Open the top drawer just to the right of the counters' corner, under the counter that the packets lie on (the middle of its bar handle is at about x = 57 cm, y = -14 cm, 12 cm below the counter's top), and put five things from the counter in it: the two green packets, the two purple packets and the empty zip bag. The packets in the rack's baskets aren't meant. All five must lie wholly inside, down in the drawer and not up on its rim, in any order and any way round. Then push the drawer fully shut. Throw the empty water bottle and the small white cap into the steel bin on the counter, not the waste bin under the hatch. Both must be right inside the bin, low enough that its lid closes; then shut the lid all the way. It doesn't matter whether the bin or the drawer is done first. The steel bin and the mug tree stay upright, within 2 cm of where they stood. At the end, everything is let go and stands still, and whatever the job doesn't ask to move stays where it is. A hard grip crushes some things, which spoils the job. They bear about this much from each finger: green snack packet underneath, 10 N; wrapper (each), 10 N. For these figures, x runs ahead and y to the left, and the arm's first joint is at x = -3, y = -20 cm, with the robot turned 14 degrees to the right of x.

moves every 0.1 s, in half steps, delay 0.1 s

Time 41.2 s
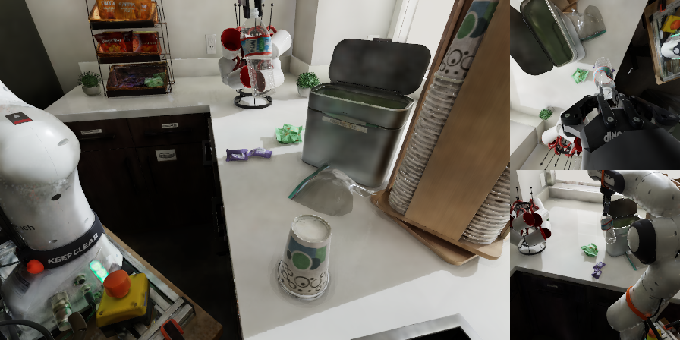C533 R500504420507599512412511454025e410459332

R553478567475476489490
R567478569473474489490
R581480568473474489490
R593482565473474489490
R576486548476482491490
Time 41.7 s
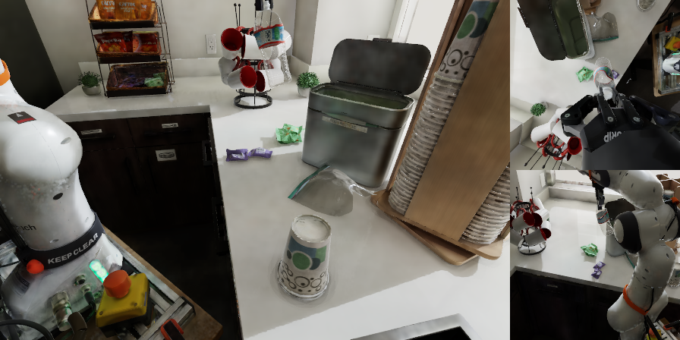C533 R509501431512599504423511438025e418460346

R580488542476480491490
R588484538475476489490
R587484532475476489490
R595502523478484491490
R602524511482490493490
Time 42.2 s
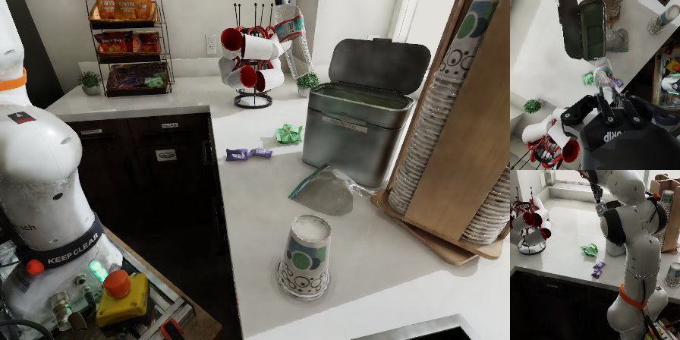C533 R520499439517598496434509425025e427464360

R586528502486496495490
R577544484486500493490
R569554475486502489490
R559556471489502487490
R558568465488502489490
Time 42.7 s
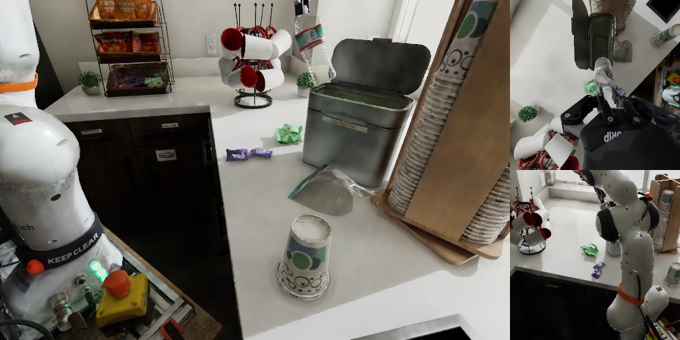C533 R533506437521597490436506423025e432468366

R556576459488502489490
R550572458490502492490
R548574456490502490490
R546576456490502490490
R540570458492500490490
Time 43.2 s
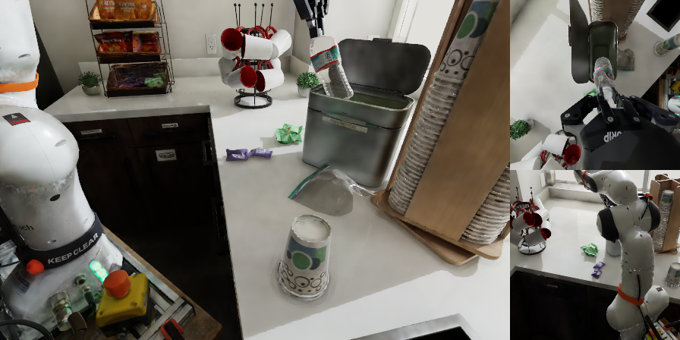C533 R543520430526595485436505424025e433468365

R536576460492500492490
R534578458494502492490
R526564465496502494490
R526566467
R526570467
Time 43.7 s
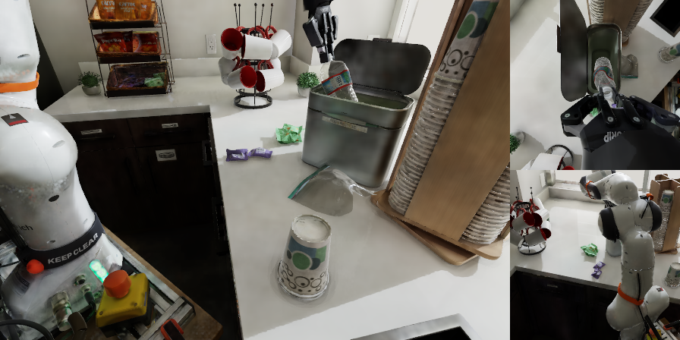C533 R548532425528595483436505423025e434467364

R528576467
R526574469
R523568473
R519548483
R519540487
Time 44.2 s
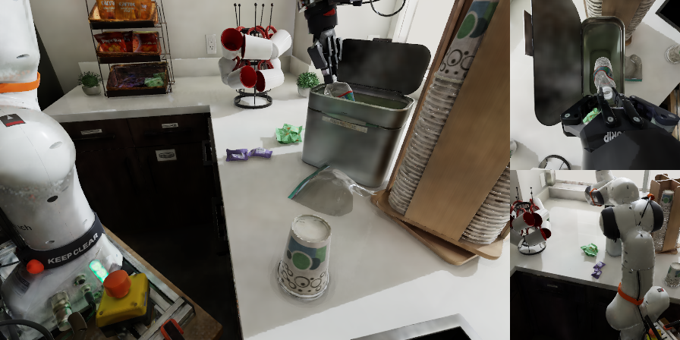C533 R551543421528595484435506424025e434467364

R519534489
R521534489
R521534489496500496490
R521532489496500496490
R519532489494500496490
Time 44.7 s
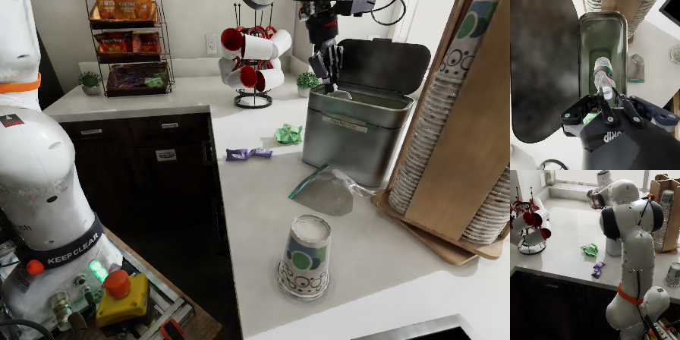C533 R552547420528595484436506424025e435468364

R519530489494500496490
R518530491
R518524493
R516518493
R516516493
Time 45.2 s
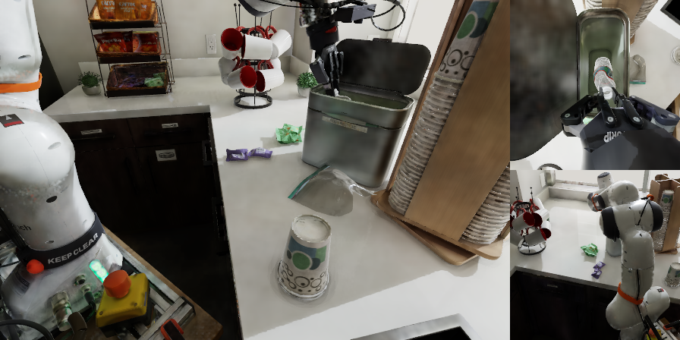C533 R553550419528594483436506423025e436468364

R514516493
R514516493
R514516493
R512516497
R508512498
R502508502
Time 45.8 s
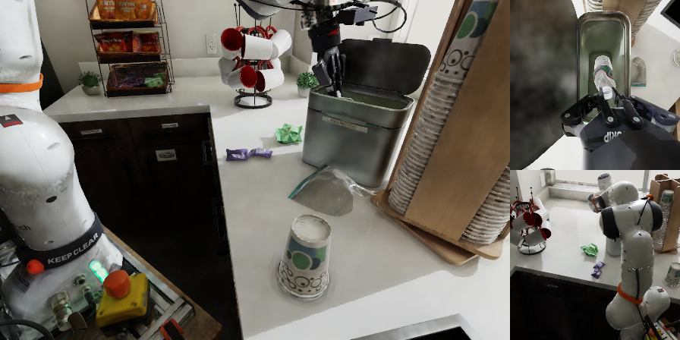C533 R555551418530594482436505423025e436469364

R500502504
R498498504
R498496502
R498496502
R498496502
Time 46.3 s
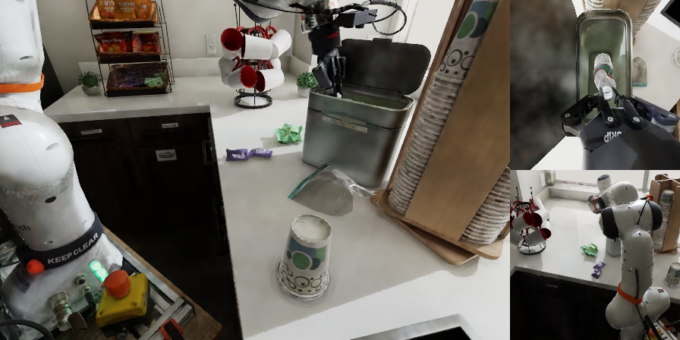C533 R555552418530594481436505424025e437469365

R500496502
R500496500
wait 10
R498500500500500502520
R498500500500500502520
R498500500500500502520
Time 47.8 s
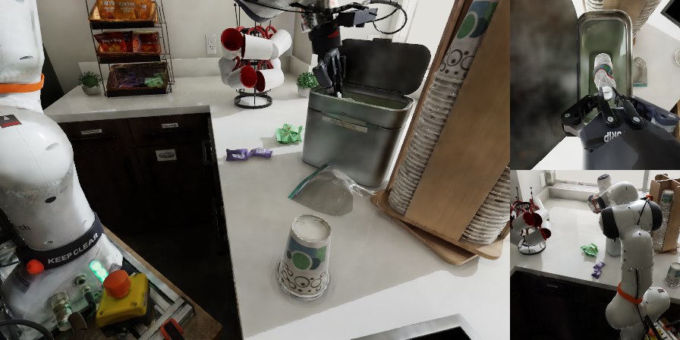C533 R555552418530594482436506424033e437469365

R496500500500500502511
hold
hold
hold
hold
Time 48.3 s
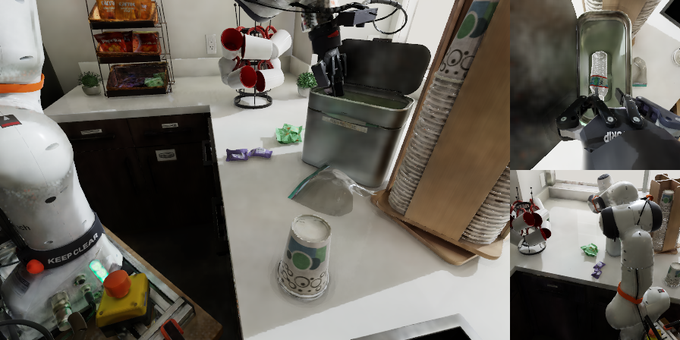C533 R555552418530594481435505424045e437469365

hold
hold
hold
hold
hold
hold
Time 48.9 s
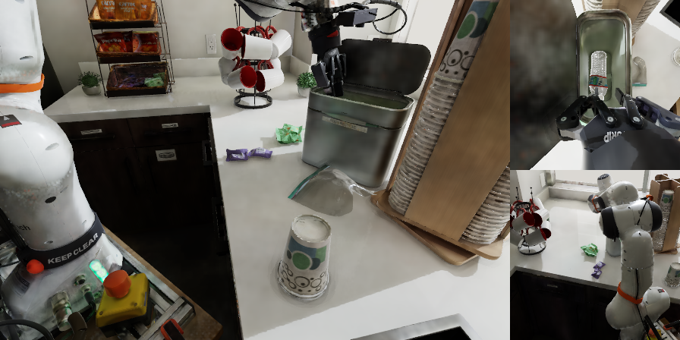C533 R555552418529594482435505424045e437469365

R494478504508512500500
R486454509516526501500
R481434511522538501500
R479422513526546501500
R483420511526548501500
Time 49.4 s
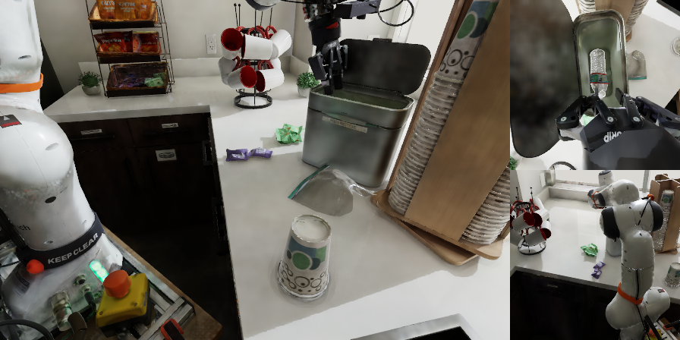C533 R552544420526596487426511434045e436468363

R490424510526550501500
R502428508526550501500
R510432506526550501500
R522434505526550503500
R530434503524552503500
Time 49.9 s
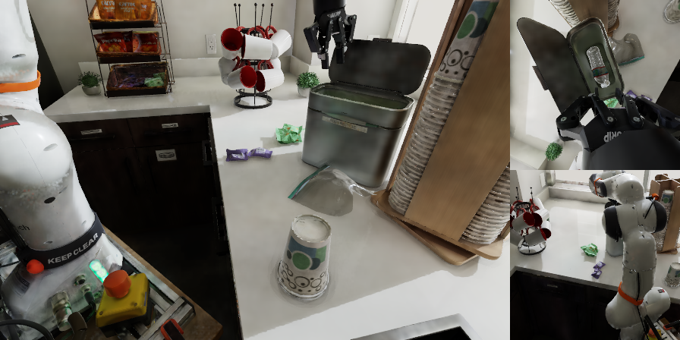C533 R551529423521598498410518460045e435467361

R540434504524552503500
R550438506522552501500
R556444509522552501500
R562448511522552501500
R563454517522552503500
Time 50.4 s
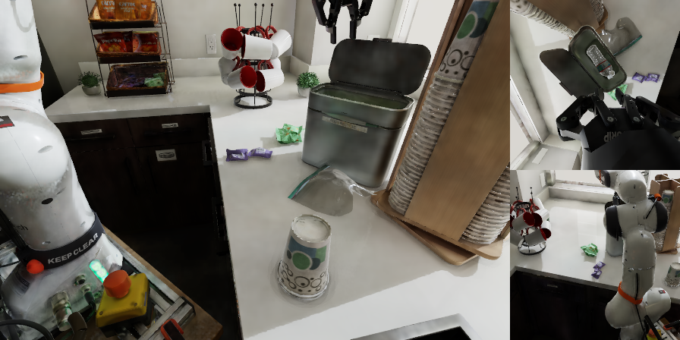C533 R555515424519598509402520492045e438468361

R565458521522552503500
R567466527522552503500
R568474533522552503500
R568484539522552505500
R570490543522552505500
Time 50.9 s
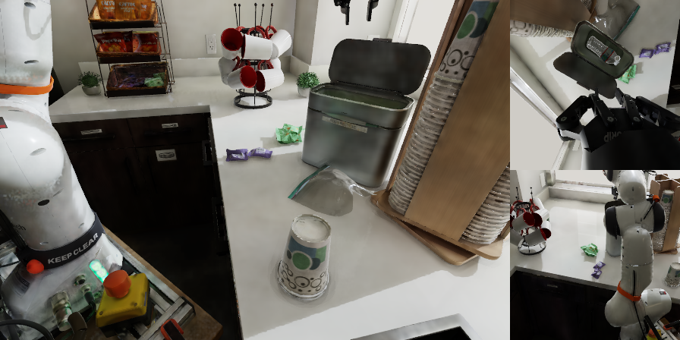C533 R564507428520596521404515524045e446473365

R572498549522552505500
R572504553522550505500
R568510553522550505500
R566516553522552503500
R560538545518544501500
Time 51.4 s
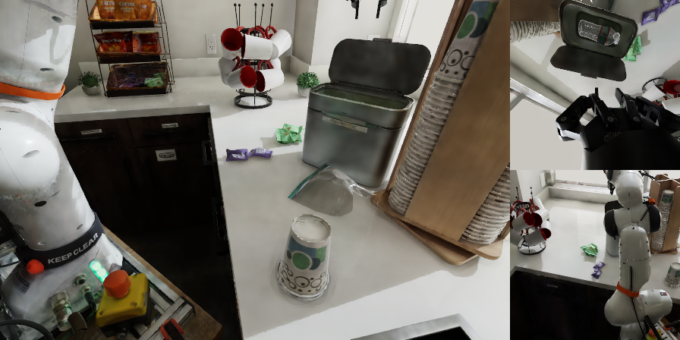C533 R572506438522593530414503551045e453480369

R552554535514536499500
R541554524508526498500
R525556511504518498500
R514550505502512498500
R506546500500510498500
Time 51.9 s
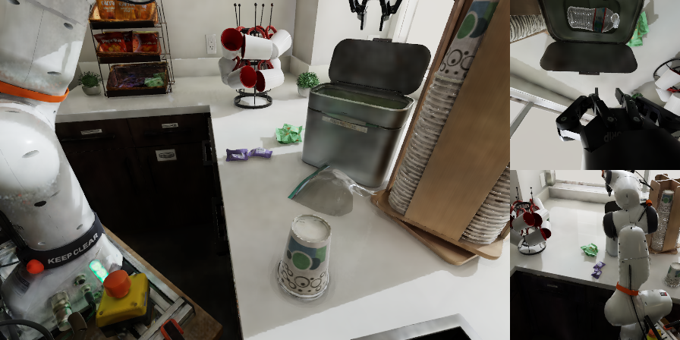C533 R578514442525591533421499562045e456483371

R500542496500508498500
R496534494500508498500
R494530492500506498500
R492526492
R492526492
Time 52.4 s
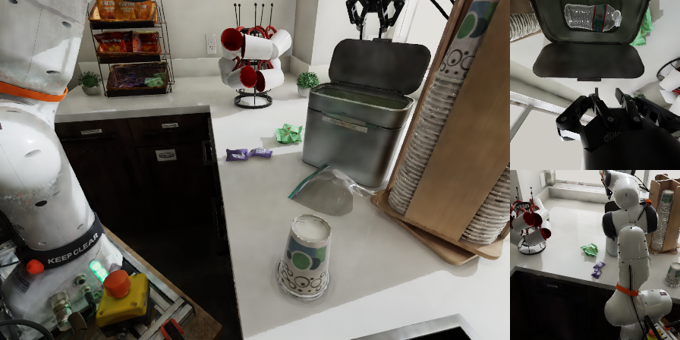C533 R579520442526591533422499563045e455482371

R494528492
R494522492
R496518492
R496512492
R498510494
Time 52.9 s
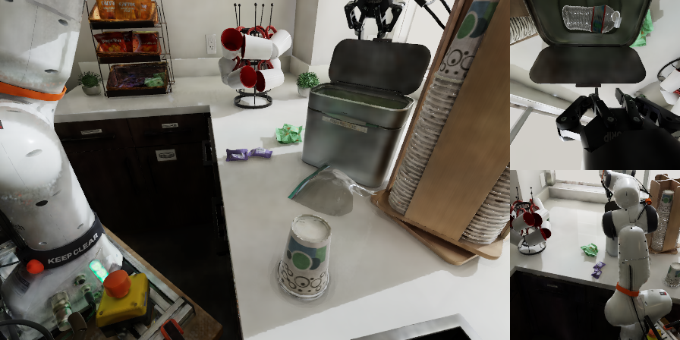C533 R578522442525591533423498564045e453481371

R498508494
R498508494
R498510494
R498508492
R500504492
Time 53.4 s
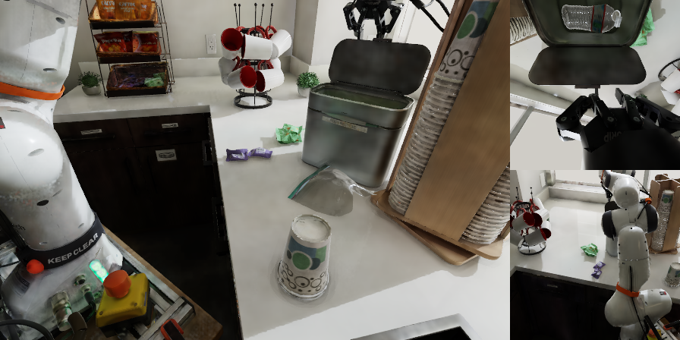C533 R578523442527590534423499564045e452480370

R500502494
R502500496
hold
hold
hold
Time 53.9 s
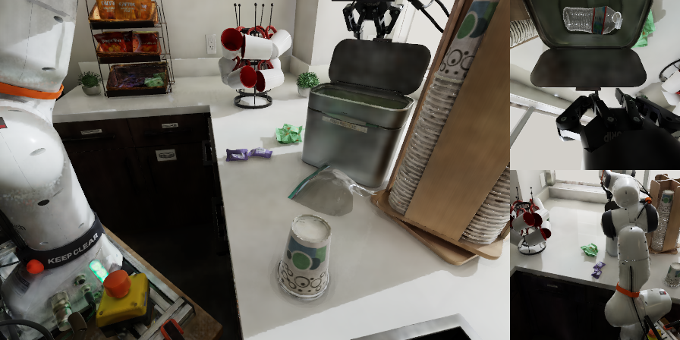C533 R578523441527591533423500564045e451479370

hold
R483498479
R464494456
R454494448
R439496435
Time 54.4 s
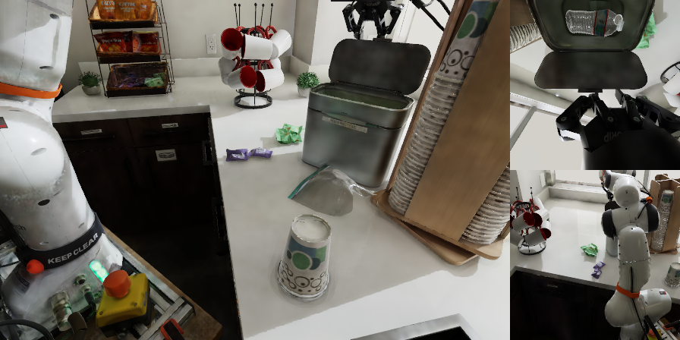C533 R576522438529590532424501565045e448476368

R428502424
R429508431
R425520426
R423528426
R431530435
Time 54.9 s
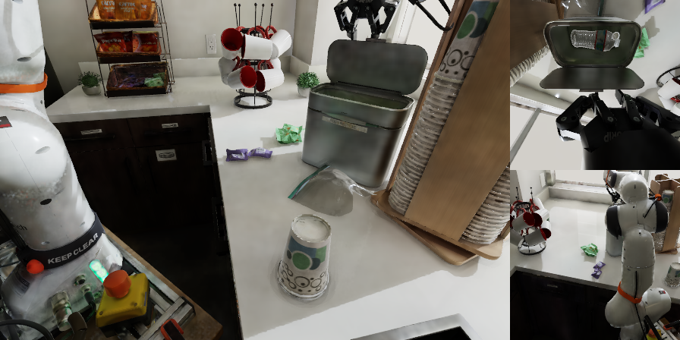C533 R567522426529590532424501565045e438468359

R433542439
R437554441500500504500
R446552451
R456560462489500512500
R465560470481500517500
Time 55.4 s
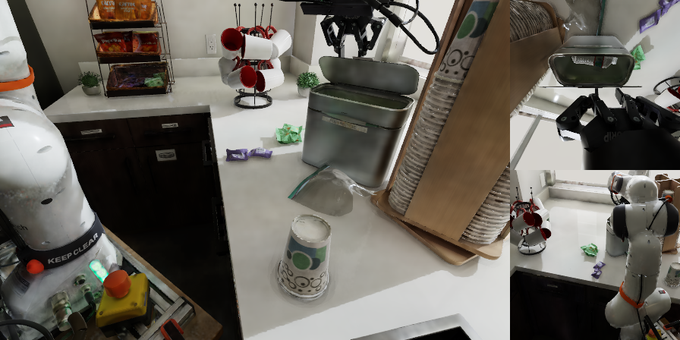C533 R558531416526591531424501565045e431463352

R477552481479500519500
R487548487483502517500
R496542492487504513500
R502538494489504512500
R506530496492504510500
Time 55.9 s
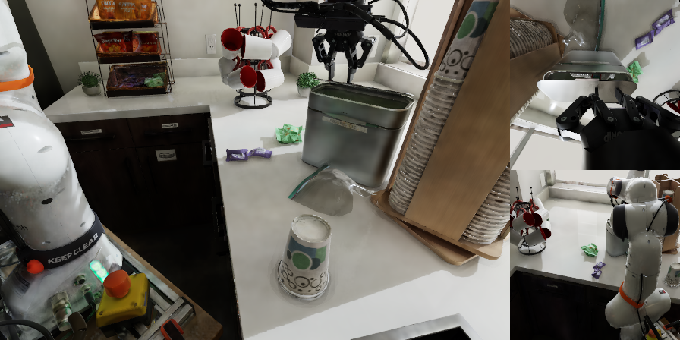C533 R553540414519595523422501563045e431463352

R508524496494506508500
R508520496496506506500
R508520498496506504500
R508522498496504504500
R508524498498504504500
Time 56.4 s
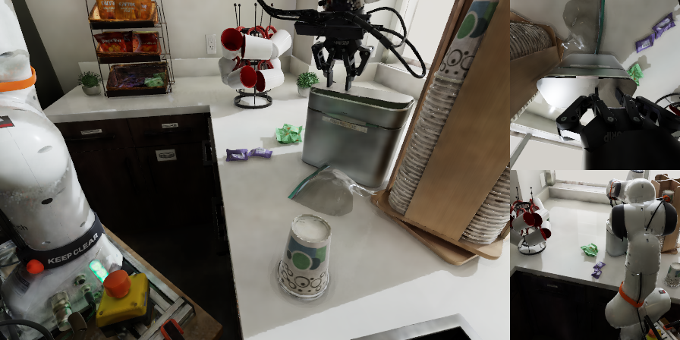C533 R553543413517596521422500563045e432464353

R510518498498504502500
R510514500
R512508501
R512508501
R512508501
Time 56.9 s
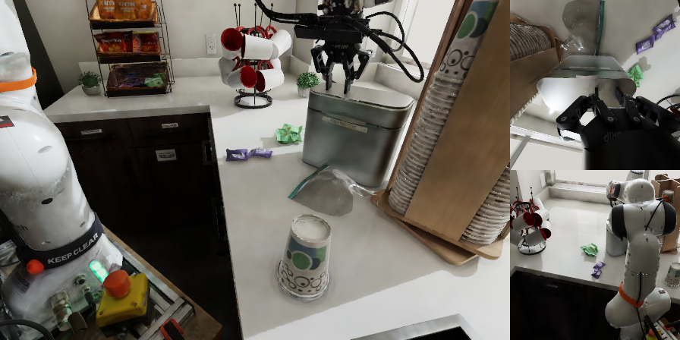C533 R553545413517596521422500563045e432464354

R512508501
R512508501
R512508501
R510508500
R510508500
R510508500
R510508500
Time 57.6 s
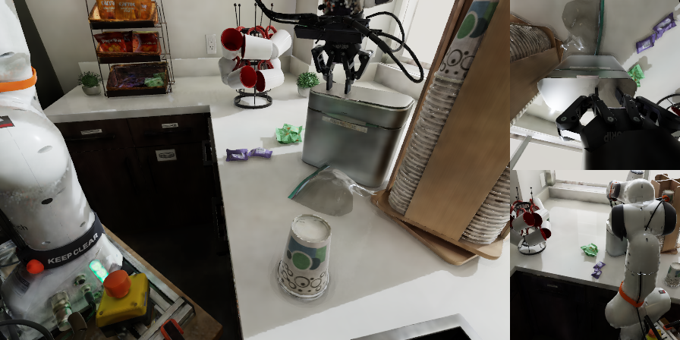C533 R553545413517596521423500564045e432464354

R504470504498502502491
R496430508498502502491
R469438521496500500494
R442454533496496496500
R416480542496494496500
R424490530498496498500
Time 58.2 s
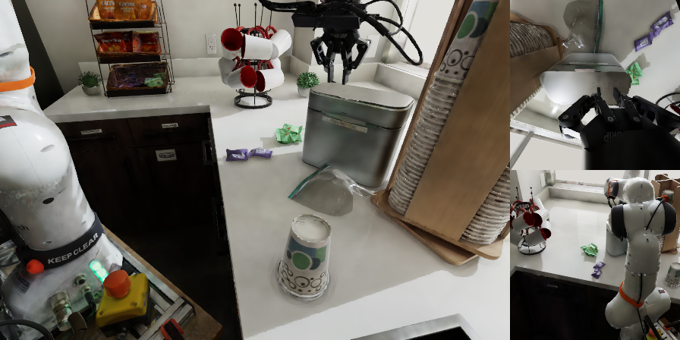C533 R550540417519597518423503563035e430463353

R418496530498492492500
R417498528497488486500
R404502533495486482500
R417496526497488486500
R413496526497488486500
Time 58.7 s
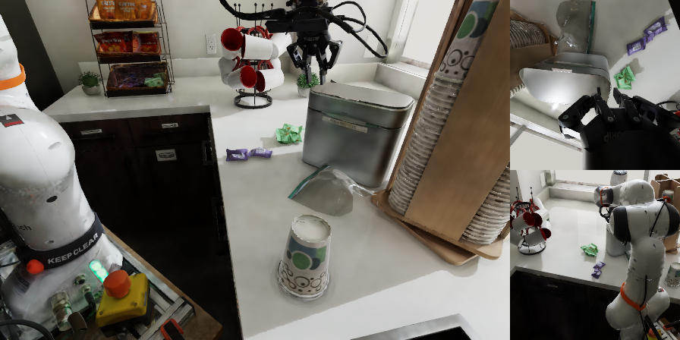C533 R538543425525596514419512557035e424461349

R413496526497490486500
R406500530497488484500
R421496522499492488500
R421498524499492488500
R419498524497490488500
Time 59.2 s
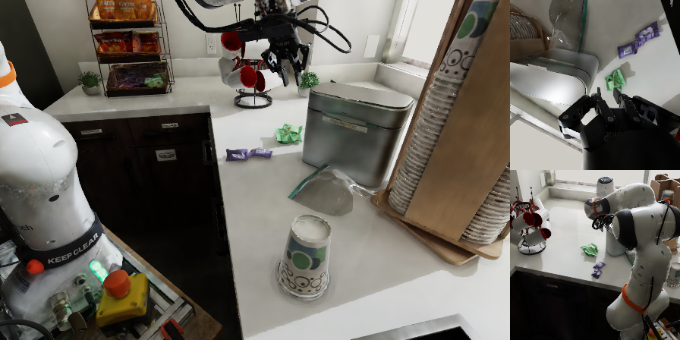C533 R524546432532594512417522551035e418460345

R412500530497490486500
R427496523499492488500
R425496522499492488500
R425496522497492486500
R417498528495490486500
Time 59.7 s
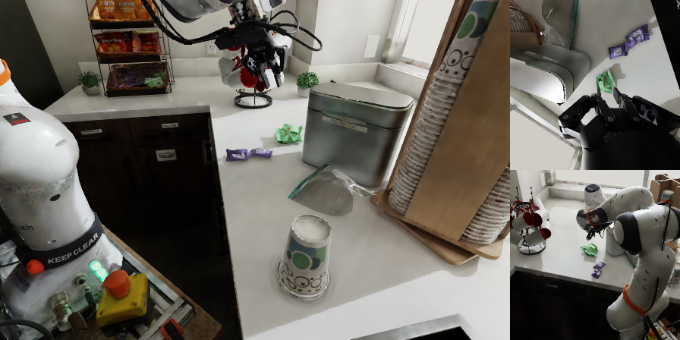C533 R512549438537592511415529545035e414459343

R431496521497492488500
R431498521497492488500
R431500523497492486500
R423502526497492484500
R435498521497494488500
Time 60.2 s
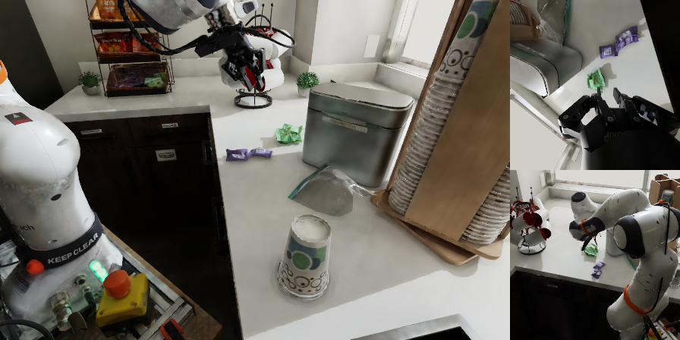C533 R499553446543590510415537538035e412459342

R435502521497494488500
R437504521497492486500
R429510525495492484500
R443506519497494486500
R443514521497494486500
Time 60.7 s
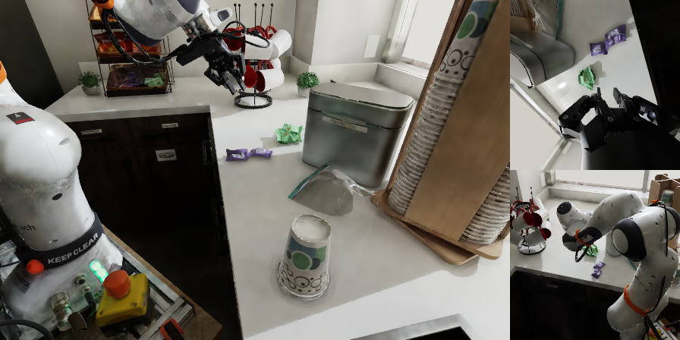C533 R485557452549587510416544531035e410459344

R445520523495492486500
R439528529493492484500
R451522524495494488500
R453526526495494486500
R455530526493494484500
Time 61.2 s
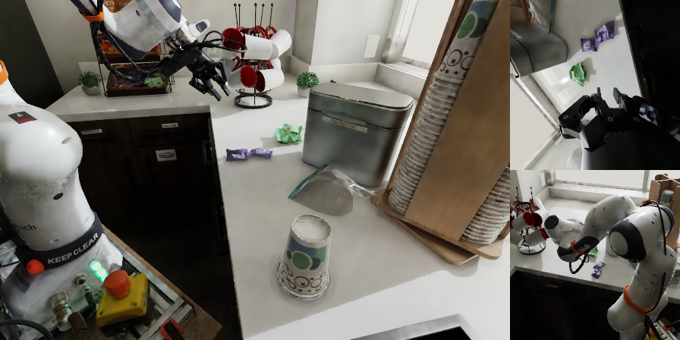C533 R474564457555583511417551524035e409459347

R447538527491492482500
R459528520493496486500
R461532520493496486500
R463534522493496484500
R459540528493494482500
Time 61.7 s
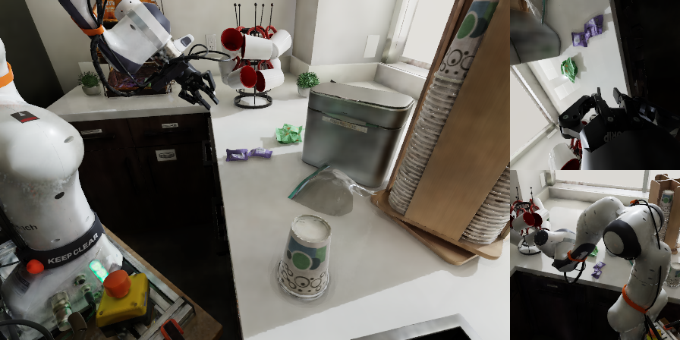C533 R464573462560579512420558516035e410460354

R469530525493496484500
R471534529493496484500
R472538533495496482500
R468546539495496480500
R476534533495498484500
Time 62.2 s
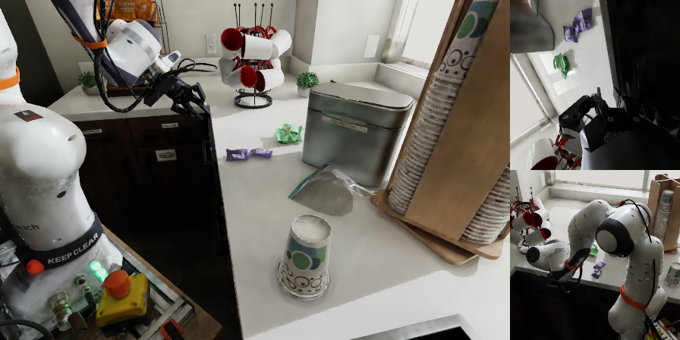C533 R455584465565575512424565508035e412463363

R476538535495496484500
R476542537495496482500
R472552539495494480500
R478538533497496484500
R476542535497496484500
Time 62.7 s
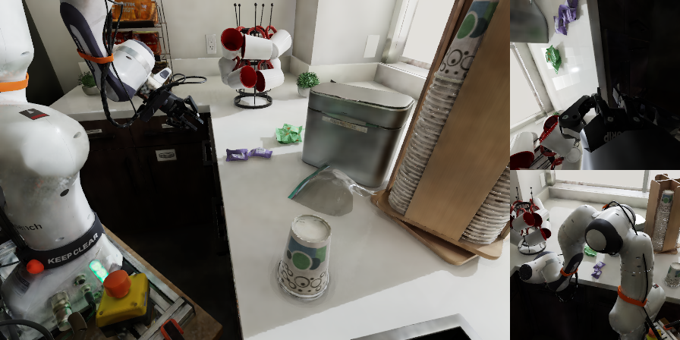C533 R447598469570570513429571500035e414469376

R476544539497496482500
R472550541497494480500
R476538537499496484500
R476544539497496484500
R478546541497494482500
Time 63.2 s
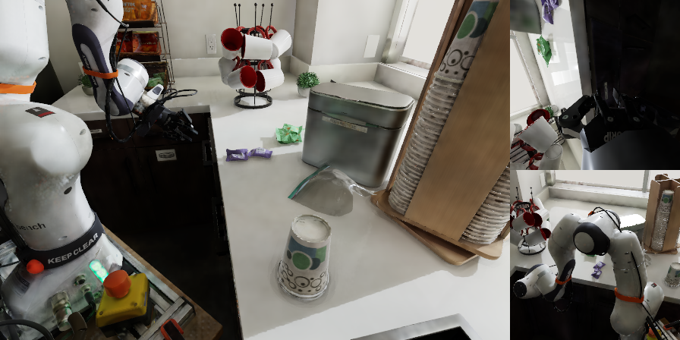C533 R441608472574566514434575494035e415475387

R476554545497492478500
R482540539499496482500
R500548540499498484500
R520552543501498486500
R530548543501500488500
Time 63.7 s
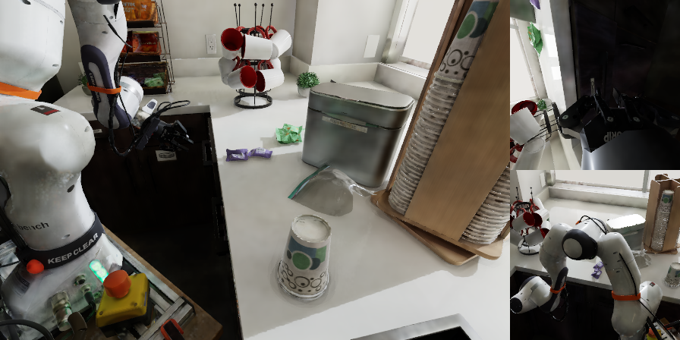C533 R436621476577561517440579487035e414485398

R544540538502502490500
R550528534502504490500
R551514532504504492500
R547504530504502492500
R537496528506502494500
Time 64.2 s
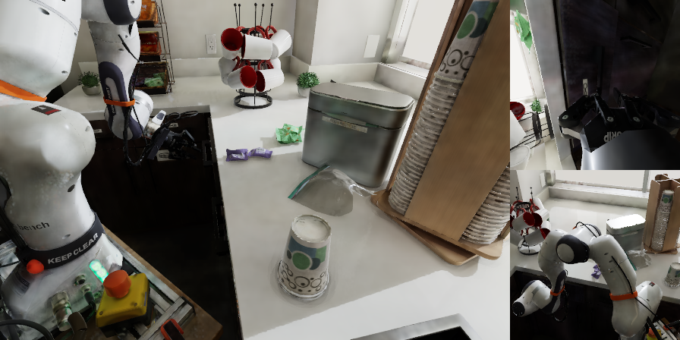C533 R443630479579559516443581486035e415493405

R531494526506502496500
R527494523506502498500
R527494521506502498500
R527496521
R527498521
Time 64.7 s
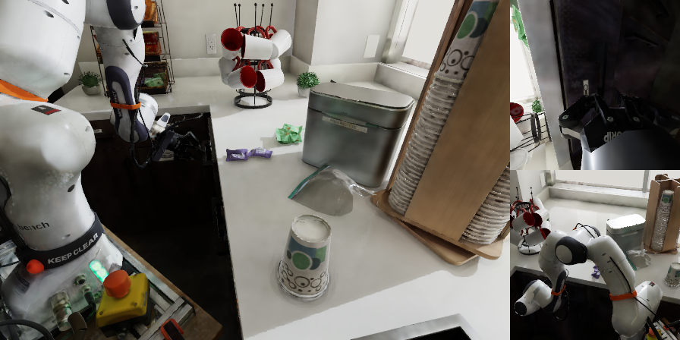C533 R447632480580558516444582486035e416495406

R529500519
R525496519
R519492519
R515490517
R511488517
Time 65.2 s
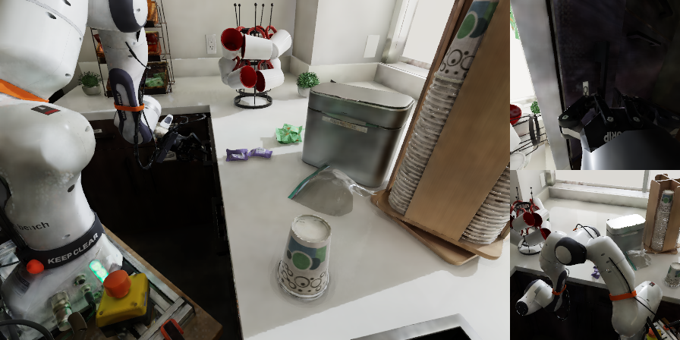C533 R449633481580558516444582486036e417496407

R511488517
R511488517
R511488515
R508492510
R502496504
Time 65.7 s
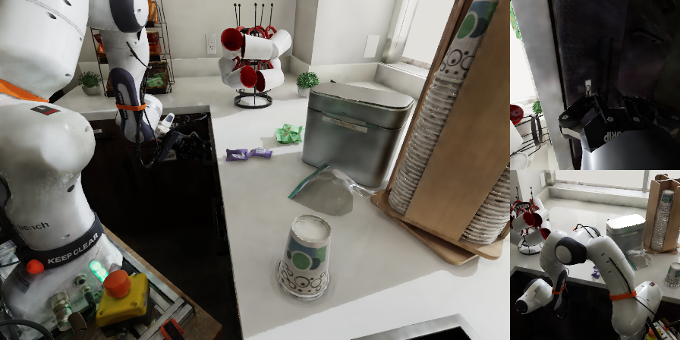C533 R451632483580557517444582488036e417496407

hold
R496498500
R496498498
hold
hold
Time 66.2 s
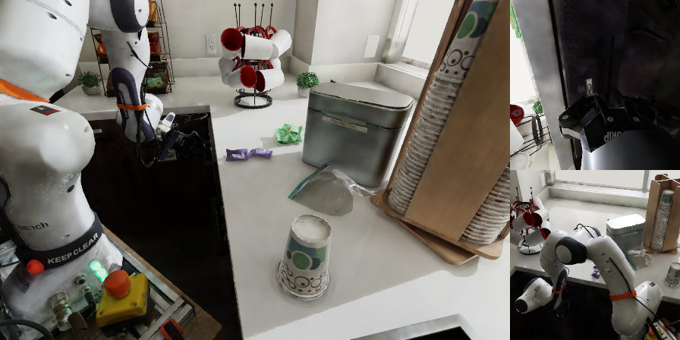C533 R450632483580558517444582488036e418496407

hold
hold
R500498498498500500464
R500498498498500500464
R500498498498500500468
R500498498498500500479
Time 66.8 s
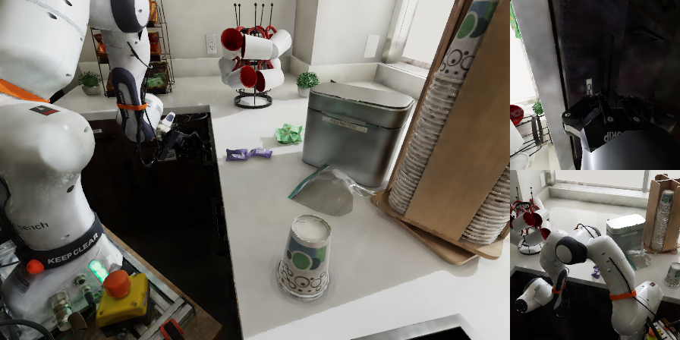C533 R451632483580557517444582489014e418496407

R498502498498500500486
R498502498498500500486
R498502498498500500486
R498502498
R498502498
R498502498
R498502498
R498502498
R498502498
R472502491
R445502485
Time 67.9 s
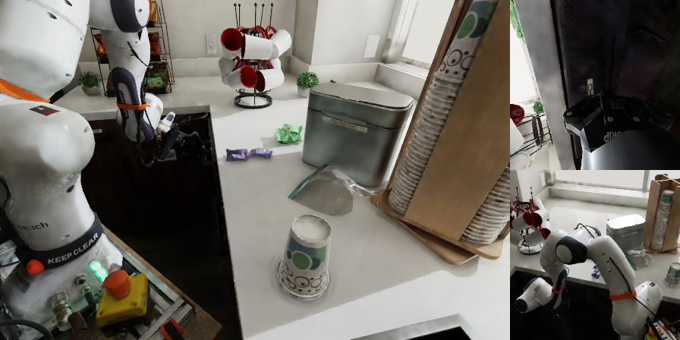C533 R450632483580557517444582488014e417496407

R417502480
R395502475
R383502472
R405502477
R409502478
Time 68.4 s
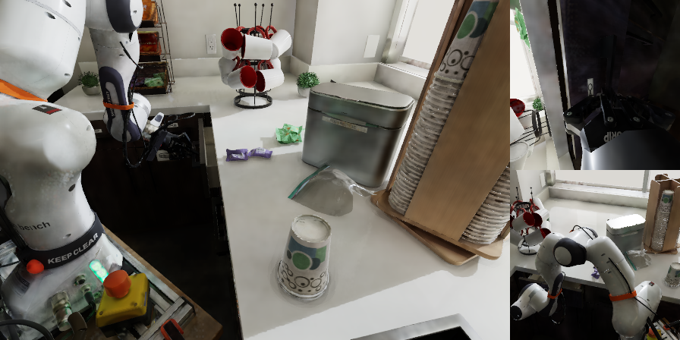C533 R436632480580557516444582486014e413496407

R413502480
R407502478
R425502482
R419502480
R413502480
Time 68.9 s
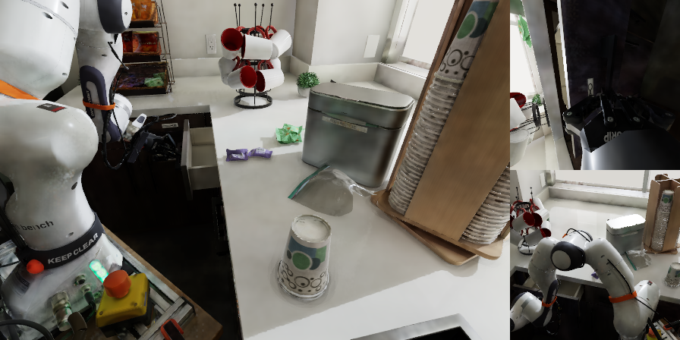C533 R422632477580558517444582485014e407496407

R405502477506504500490
R423502480506504500490
R417502480506504498490
R415502480504506498490
R407502478504506498490
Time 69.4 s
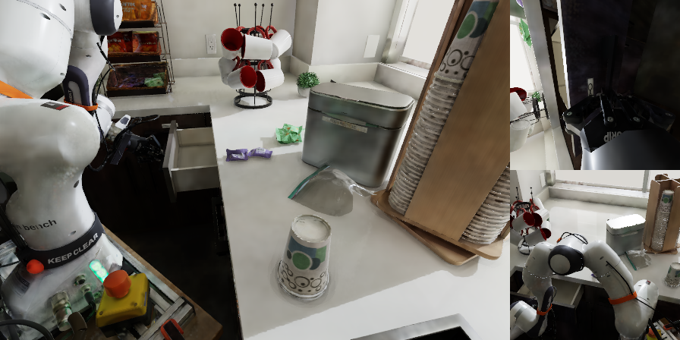C533 R407632474579558518444581485014e401496407

R425502480504506498490
R419502480504506498490
R415502480504506498490
R407502478504506498490
R425502480506506498490
